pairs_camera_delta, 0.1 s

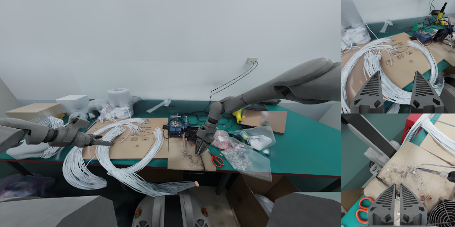R 190 276 661, -29 92 26, -59 -39 71, 14. L -409 172 607, 34 34 88, 88 23 -42, 119. Base. Camera 586, 1 -88 -47

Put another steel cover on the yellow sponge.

R: position x=+2 y=+1 z=+3 rotation rx=+0.2 ry=+0.3 rz=+0.1 grip=+1 | L: position x=+0 y=+0 z=+0 | base forward=+0 left=+0 turn_left=+0.0
